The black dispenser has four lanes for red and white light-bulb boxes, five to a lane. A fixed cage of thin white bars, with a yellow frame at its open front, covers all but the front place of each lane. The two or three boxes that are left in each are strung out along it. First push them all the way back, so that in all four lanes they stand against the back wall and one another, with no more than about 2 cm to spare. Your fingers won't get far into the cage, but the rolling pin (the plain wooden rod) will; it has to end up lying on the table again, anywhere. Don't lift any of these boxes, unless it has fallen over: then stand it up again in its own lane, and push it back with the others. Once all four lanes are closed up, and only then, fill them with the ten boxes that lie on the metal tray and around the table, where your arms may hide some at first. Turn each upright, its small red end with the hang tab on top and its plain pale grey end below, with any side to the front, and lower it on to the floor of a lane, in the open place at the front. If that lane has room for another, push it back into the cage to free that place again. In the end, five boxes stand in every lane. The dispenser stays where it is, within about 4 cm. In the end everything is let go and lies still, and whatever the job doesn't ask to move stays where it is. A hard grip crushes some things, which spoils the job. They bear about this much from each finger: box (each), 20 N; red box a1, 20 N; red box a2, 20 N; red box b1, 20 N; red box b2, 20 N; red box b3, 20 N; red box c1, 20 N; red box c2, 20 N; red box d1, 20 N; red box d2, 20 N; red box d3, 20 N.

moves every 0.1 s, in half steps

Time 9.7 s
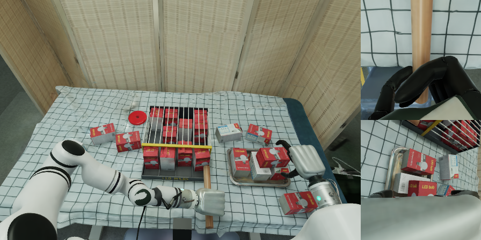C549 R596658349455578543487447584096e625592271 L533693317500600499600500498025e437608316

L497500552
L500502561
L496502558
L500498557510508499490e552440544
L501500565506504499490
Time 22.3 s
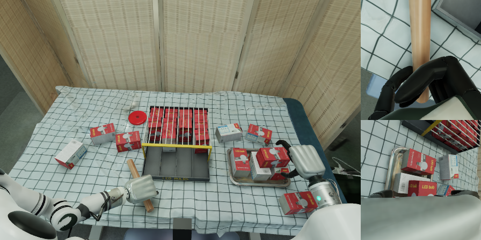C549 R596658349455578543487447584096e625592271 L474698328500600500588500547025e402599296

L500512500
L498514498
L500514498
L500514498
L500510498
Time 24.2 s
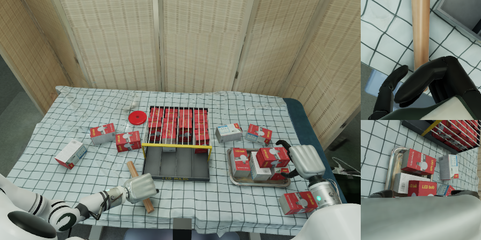C549 R596658349455578543487447584096e625592271 L473693328501600500586500550044e400598294

L457456518499466494508
L449466519499460494508
L449466521501460492507
L447470521499460492508
L444472523499460494506
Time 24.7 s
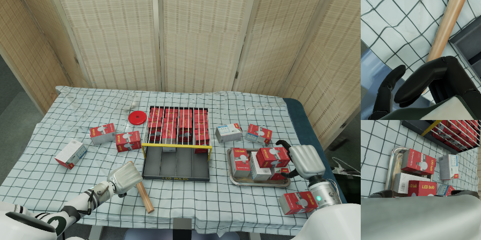C549 R596658349455578543487447584096e625592271 L461685333506600501565495576053e394594284

L444474525501460494508
L442478524501460494507
L442480524501462496508
L440482524501462496507
L440484524499460494508
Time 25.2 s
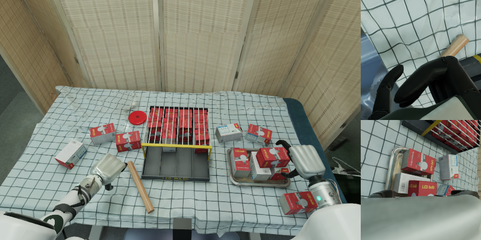C549 R596658349455578543487447584096e625592271 L446680339510599504535493593061e392594277

L438484526499460494507
L438484526501460494508
L436484525501460496507
L438486524501460494508
L440488526501462494506
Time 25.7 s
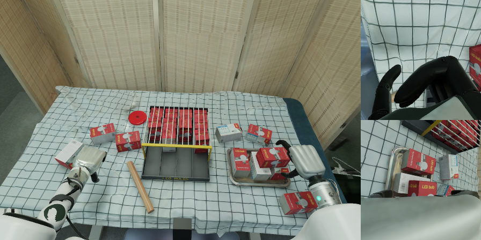C549 R596658349455578543487447584096e625592271 L430676346513599508500492600069e392595276

L438490524501462494508e504500515
L438488526501462496507
L438488526501462496508
L438490526501460494507
L440494524501460494508
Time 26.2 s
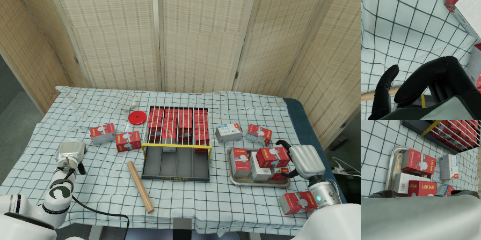C549 R596658349455578543487447584096e625592271 L414674352514598513466493594078e393595279

L442494524501462496506
L444496525501462494508
L444496525501462494507
L446500523501462494505
L450502523501462494500
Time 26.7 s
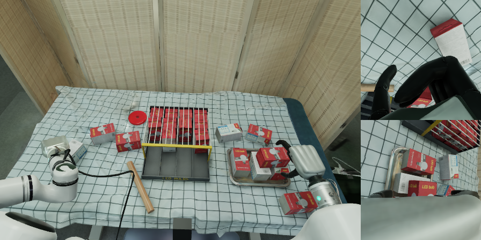C549 R596658349455578543487447584096e625592271 L399673357513598518436495577084e396598285

L453508520501462494500
L457510520501462494500
L476506511499478496500
L482508512501480496500
L476512513501476496500
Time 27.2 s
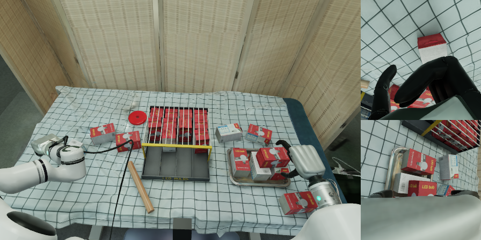C549 R596658349455578543487447584096e625592271 L389676361511597521418497557084e400601291

L478512513501478496500
L491508507501488496500
L493510505500490498500
L493510507500488498500
L495510507501488496500
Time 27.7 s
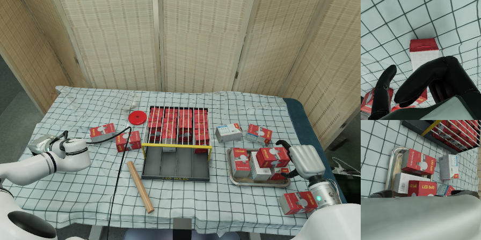C549 R596658349455578543487447584096e625592271 L385678363510597523411499546084e404603295

L495508505501490496500
L495510505500490498500
L495510507500490498500
L495508505500492498500
L499504504
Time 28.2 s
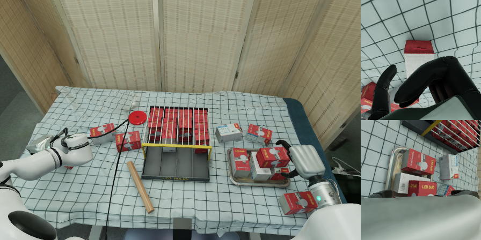C549 R596658349455578543487447584096e625592271 L383680363510597523408500539084e406605297

L504502503
L504502503
hold
L504500503
hold
hold
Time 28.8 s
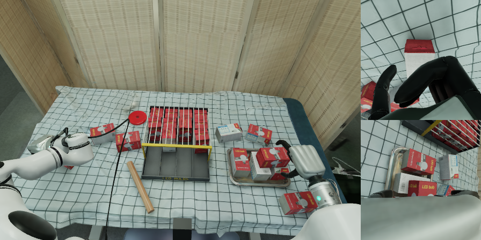C549 R596658349455578543487447584096e625592271 L383680364510597524408500538084e407605298

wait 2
L502524502
L503546506
L507556507
L507552509
L505538507
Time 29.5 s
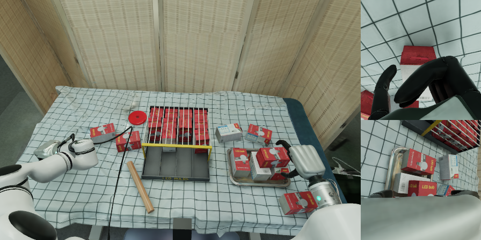C549 R596658349455578543487447584096e625592271 L384691365510597524407500538084e412610299

L503524505
L499508504500500500494
L500502502500500500494
L500500500500500500488
L500500500500500500488
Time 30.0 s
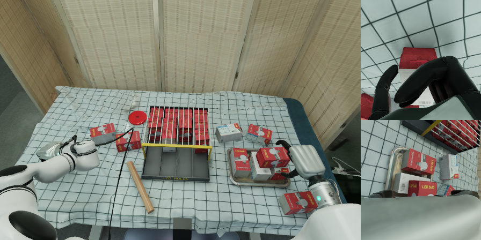C549 R596658349455578543487447584096e625592271 L384693366510597524407501538075e414612300

L500500500500500500488
L500500500500500500488
L500500500500500500488
L500500500500500500488
L500500500500500500488
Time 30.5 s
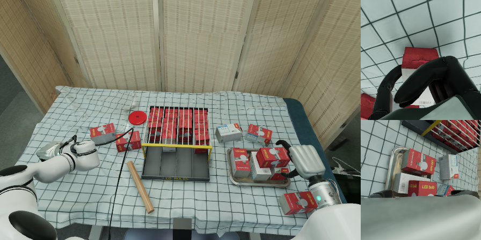C549 R596658349455578543487447584096e625592271 L384693366510597524407501538056e414612300

L500500500500500500488
L500500500500500500494
L500500500500500500494
L504472499501504504494
L506446499501508508504
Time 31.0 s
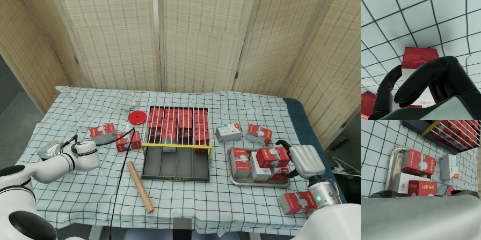C549 R596658349455578543487447584096e625592271 L386690366510597524408500540056e413611299

L505444497503516521500
L511456493504522529500
L524468489502526529500
L525470491502528529500
L525474491502528529500
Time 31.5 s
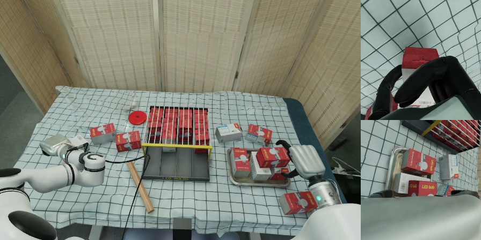C549 R596658349455578543487447584096e625592271 L391680365493596526422478558056e410610297

L529474492502528529500
L534476491502528527500
L536476491502528527500
L538478489502528527500
L542480490502530527500
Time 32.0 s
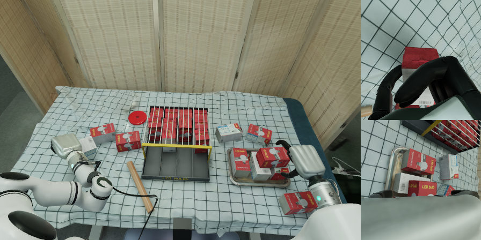C549 R596658349455578543487447584096e625592271 L401674363478592532447461575056e412613296

L544482490502530529500
L546482490502528529500
L550482491502530527500
L550482491505530525500
L552484489505530525500
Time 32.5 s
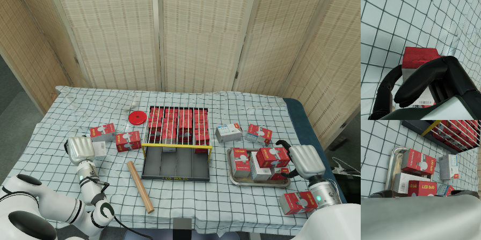C549 R596658349455578543487447584096e625592271 L413670360466584541479450584056e415616296

L554484489504530527500
L556484490504528527500e508520485
L558486488505528525500e505520478
L557490486505530523500
L557490486507530525500
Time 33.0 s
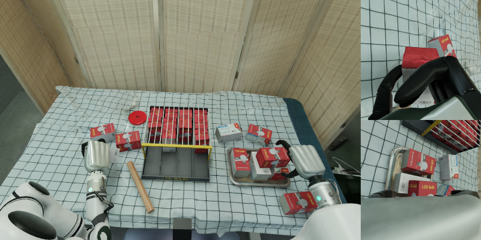C549 R596658349455578543487447584096e625592271 L427666357460574554513446583056e418620294

L556490488506530527500
L560490488507530525500e499514480
L558490488507530525500e492512473
L557494486507528523500
L557496486507530523500
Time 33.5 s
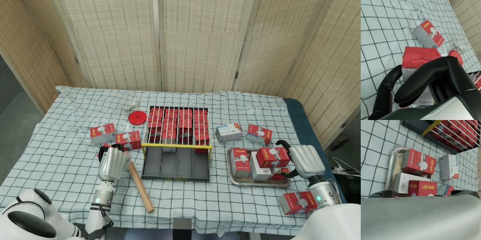C549 R596658349455578543487447584096e625592271 L442664354460560569546449572056e419623291

L558496488507530523500
L558496490509530525500e495502489
L558498490509530525500e491500489
L550500489509530525500
L549500493509530525500
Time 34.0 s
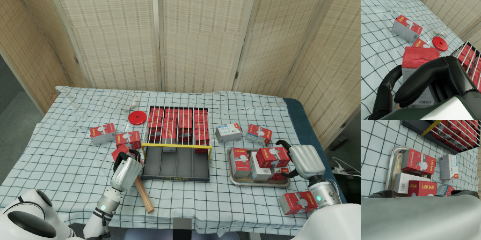C549 R596658349455578543487447584096e625592271 L456663351468547582574458553056e419623292

L551502495509530523500
L549504495509530523500
L547506496509530525500
L547506498509530525500
L546508502508530527500e499482522
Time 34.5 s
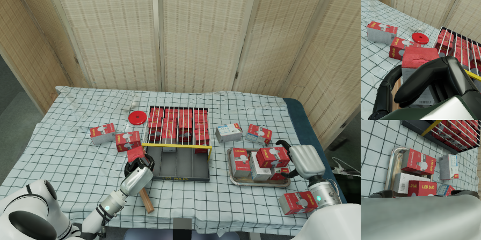C549 R596658349455578543487447584096e625592271 L469665350482535592592473528056e421620297

L546510502508530527500e499478524
L544512506508530527500
L544514506506530527500
L540518514506528527500
L538522519506526527500
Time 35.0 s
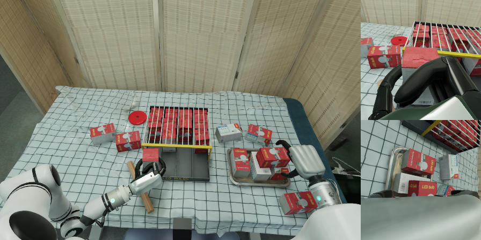C549 R596658349455578543487447584096e625592271 L481669352499527596600495502056e423615304

L520514513504514517500
L506518513501506504500
L500526516
L500522514
L499520504
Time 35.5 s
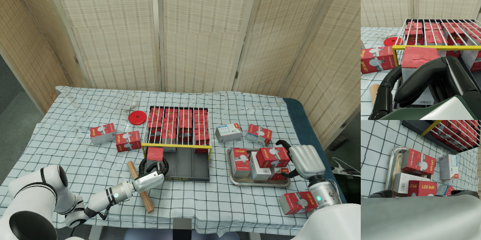C549 R596658349455578543487447584096e625592271 L483674356503526596600499497056e426616305

L498518500
L498518498
L498522498
L499526496
L499530494495500505500
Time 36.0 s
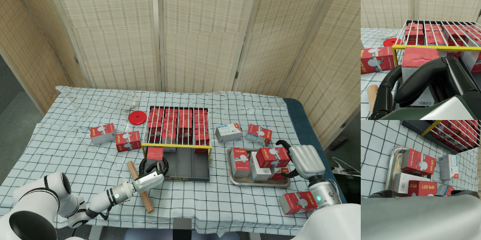C549 R596658349455578543487447584096e625592271 L482675357503523597600497497056e428621302

L499536494495500505500
L499536494493500507500
L499536492491500509500
L499536492491500509500
L499536492491500509500
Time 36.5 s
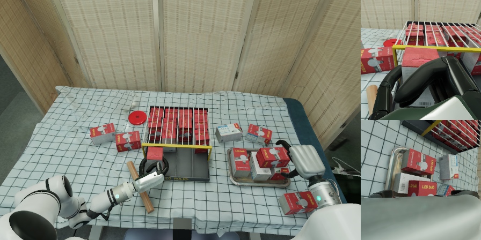C549 R596658349455578543487447584096e625592271 L482675357503522597600496498056e428622301

L499536492491500509500
L499536492491502509500
L499536492491502509500
L499536492491500509500
L499536492491500509500
L499536492491500509500
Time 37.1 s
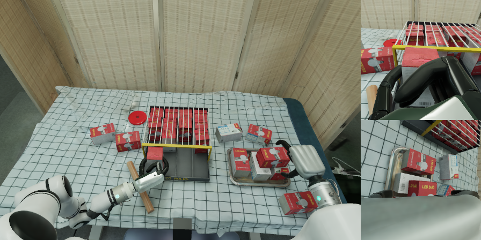C549 R596658349455578543487447584096e625592271 L482675357503522598600496498056e428622301

L499536492491502509500
L499536492491502509500
L499536492491500509500
L499536490491500509500
L499536492491500509500
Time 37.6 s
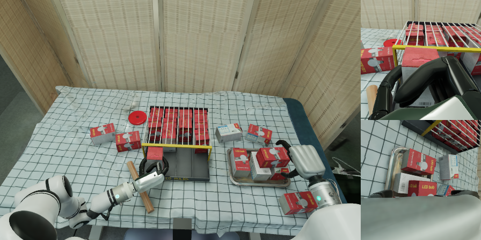C549 R596658349455578543487447584096e625592271 L482675357503522598600496498056e428622301

L499536492491502509500
L499536492491502509500
L499536492491500509500
L499536490491500509500
L499536490491500509500
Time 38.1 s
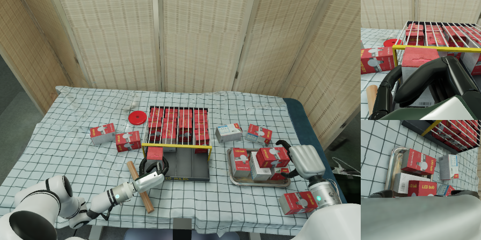C549 R596658349455578543487447584096e625592271 L482675357503522598600496498056e428622301

L499536492491502509500
L499536492491502509500
L499536492491502509500
L499536490491500509500
L499536490491500509500
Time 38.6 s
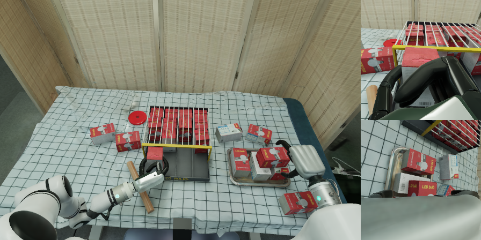C549 R596658349455578543487447584096e625592271 L482675357503522598600496498056e428622301

L499536490491500509500
L499536492491502509500
L499536492491502509500
L499536490491502509500
L499536490491500509500
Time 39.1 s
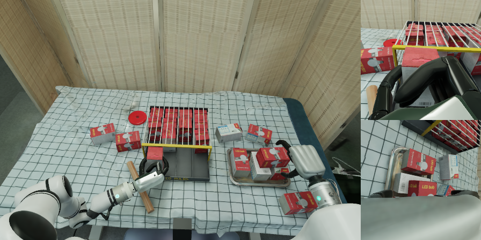C549 R596658349455578543487447584096e625592271 L482675357503522597600496498056e428622301

L499536490491500509500
L499536490491502509500
L501518494495502505500
L500500498498500502500
L505498495502500500500
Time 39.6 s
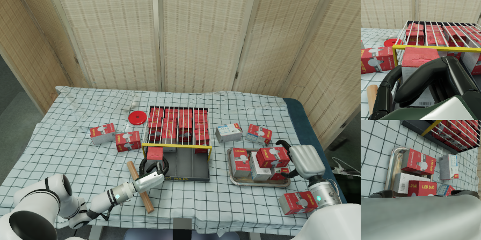C549 R596658349455578543487447584096e625592271 L482675357502522597600496498056e428621301

L507498491506502499500
L505508493
L501516496
L500520498
L501524496
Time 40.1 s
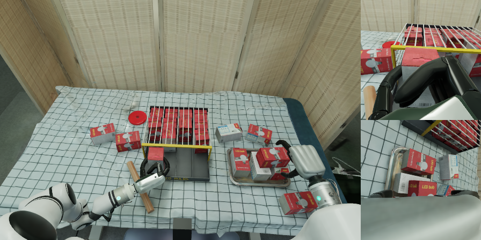C549 R596658349455578543487447584096e625592271 L483675357503518598600494498056e431626297

L501528494
L503532492494500503500
L503536492493500505500
L503536492493502505500
L503536490491502507500
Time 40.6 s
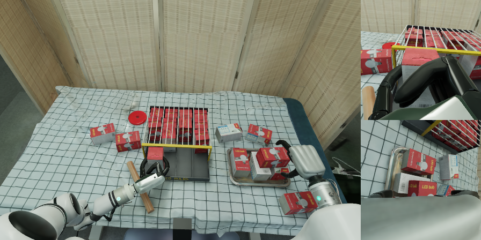C549 R596658349455578543487447584096e625592271 L483675357503515599600492498056e433630292

L505536491491500509500e494500497
L505536491489502509500
L505536493489502507500
L505536491491502507500
L505536491491502509500
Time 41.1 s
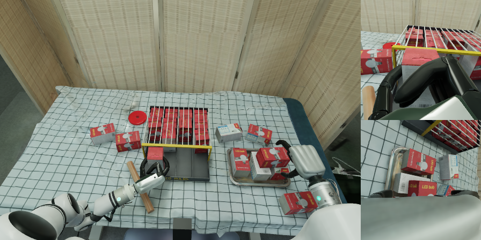C549 R596658349455578543487447584096e625592271 L483675357503515599600492499056e433630292

L505536491491502509500
L505536491491502509500
L505536491491502509500
L505536493489502507500
L505536493489504507500
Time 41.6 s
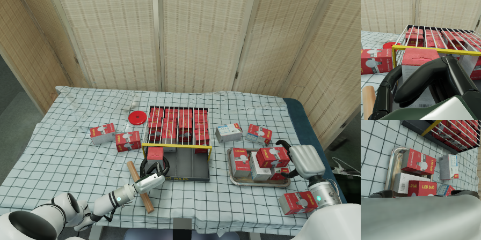C549 R596658349455578543487447584096e625592271 L483675357503515599600491498056e433630292

L505536491491502509500
L505536491491502509500
L505536491491502509500
L505536491491502509500
L505536491491502509500
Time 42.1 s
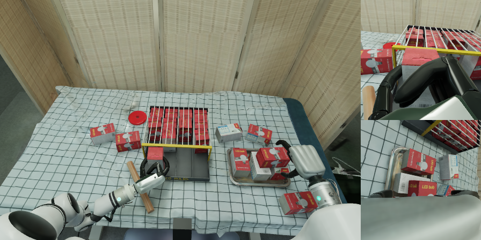C549 R596658349455578543487447584096e625592271 L483675357502515599600492499056e433630292

L505536491491504509500
L505536491491504509500
L503536490489502507500
L503536490489502507500
L505536491491502507500
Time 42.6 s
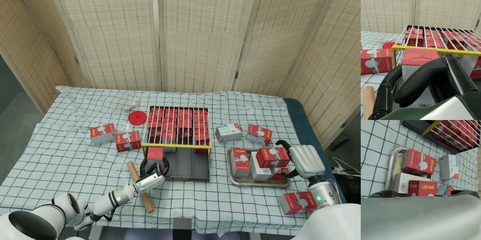C549 R596658349455578543487447584096e625592271 L483675357503515599600492498056e433630292

L505536491491502509500
L505536491491502509500e495496503
L505536491489502509500
L505536491489502507500
L505536491489502507500
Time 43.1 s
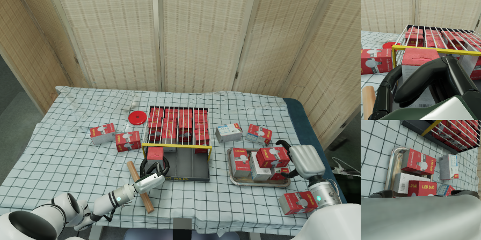C549 R596658349455578543487447584096e625592271 L483675357503516599600491498056e433630292

L505536491491502509500
L505536491491502509500
L505536491491502509500
L505536491491502509500
L503518494493502505500
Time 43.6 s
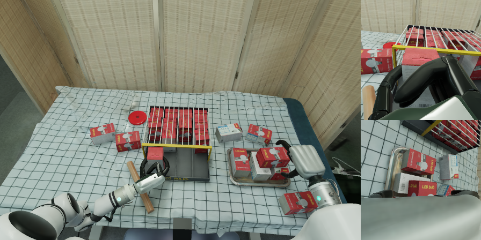C549 R596658349455578543487447584096e625592271 L483675357502516599600491499056e433630292

L502498498498502502500
L495498495502500502500
L487498492507500505500
L487508494506498503500
L497514495
